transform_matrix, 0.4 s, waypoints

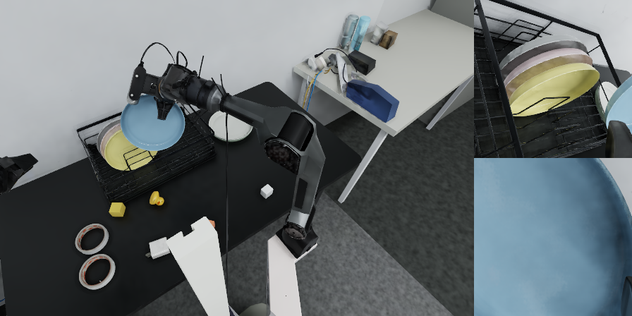R 461 -165 323, 75 -5 -66, 49 -63 61, 1. L 425 190 324, 58 -72 -39, -33 -64 69, 23. Camera -146 18 802, 50 -36 -79, -59 -81 0
right matrix: 0.439 0.490 0.753 0.461 0.779 -0.625 -0.048 -0.165 0.447 0.607 -0.657 0.323; gripper: 0.001
left matrix: 0.747 -0.334 0.575 0.425 0.265 -0.644 -0.718 0.190 0.610 0.688 -0.392 0.324; gripper: 0.023

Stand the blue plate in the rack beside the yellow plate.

right matrix: 0.098 0.486 0.868 0.488 0.973 -0.232 0.020 -0.068 0.211 0.842 -0.496 0.322; gripper: 0.000
left matrix: 0.746 -0.335 0.575 0.425 0.264 -0.644 -0.718 0.190 0.611 0.687 -0.393 0.325; gripper: 0.024
